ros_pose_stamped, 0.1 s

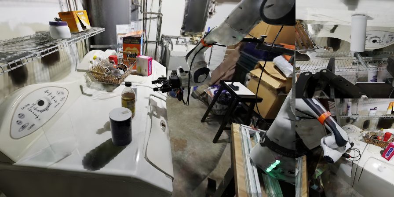R 633 -94 88, 85 50 -18, -51 86 -2, 84. Camera 345 625 468, 34 -79 -52, -90 -43 5
pose: {position: {x: 0.6334, y: -0.0938, z: 0.0884}, orientation: {x: -0.211, y: 0.738, z: 0.163, w: 0.620}}
gripper: {position: 0.0840}

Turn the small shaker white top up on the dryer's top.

pose: {position: {x: 0.6295, y: -0.0889, z: 0.0933}, orientation: {x: -0.213, y: 0.740, z: 0.175, w: 0.613}}
gripper: {position: 0.0842}
